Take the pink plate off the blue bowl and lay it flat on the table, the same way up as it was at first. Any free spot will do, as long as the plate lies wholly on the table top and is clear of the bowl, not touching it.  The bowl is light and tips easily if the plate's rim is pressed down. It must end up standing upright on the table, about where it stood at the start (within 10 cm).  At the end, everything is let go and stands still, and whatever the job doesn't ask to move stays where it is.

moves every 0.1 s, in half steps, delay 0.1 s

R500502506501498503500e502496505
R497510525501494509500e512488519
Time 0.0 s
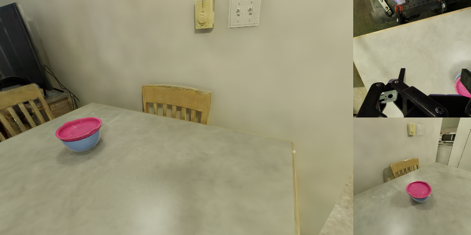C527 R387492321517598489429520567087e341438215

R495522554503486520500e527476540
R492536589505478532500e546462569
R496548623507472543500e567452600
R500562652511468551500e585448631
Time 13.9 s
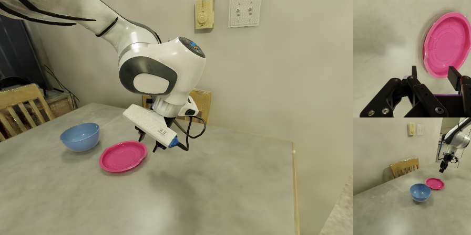C527 R469583369455586524423449538063e413467294

R494476483492498503524
R494488483492500503515
R494492483490500503506
R494492483490500503500
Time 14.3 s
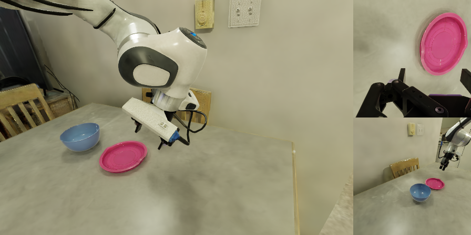C527 R470581369455586524422449538087e412465293

R494492483490500503500
R495490485492500503500
R497490490
R500492496
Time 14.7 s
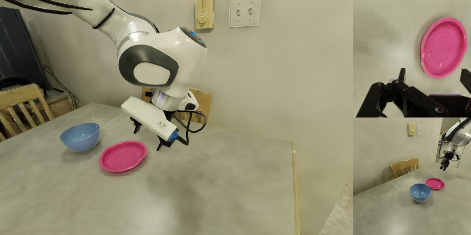C527 R469581367454586521423450540087e412465293

R501496498
hold
hold
hold
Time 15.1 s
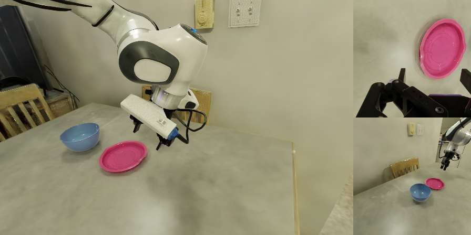C527 R469580366454586520423450540087e412465293

hold
hold
hold
hold
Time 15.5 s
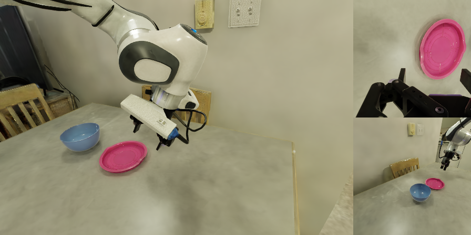C527 R469580366454586520423450540087e412465293

hold
hold
hold
hold
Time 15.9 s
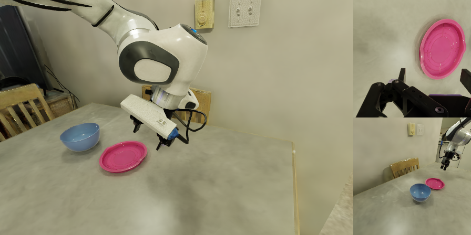C527 R469580366454586520423450540087e412465293

hold
hold
hold
hold
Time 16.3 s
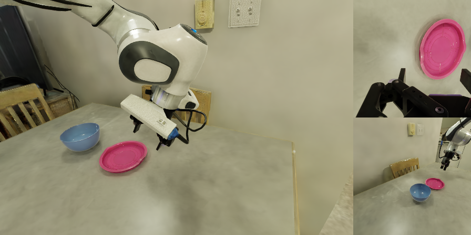C527 R469580366454586520423450540087e412465293

done
